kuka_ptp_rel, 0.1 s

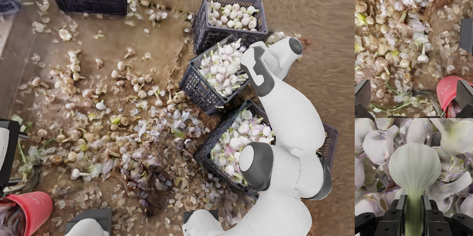R joints -20 48 0 -73 14 129 -97, 752 -489 288, 20 13 -97, 42 -90 -3, 14. L joints 1 -39 0 -128 1 87 46, 325 266 630, -3 2 -100, -100 1 3, 85. Camera 307 -27 1067, 24 -14 -96, -4 -99 14

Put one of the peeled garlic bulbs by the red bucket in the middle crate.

R: PTP_REL {A1 -0.05, A2 -0.01, A3 0.02, A4 -0.02, A5 0.00, A6 0.01, A7 -0.02}
R: GRIP(0.3)
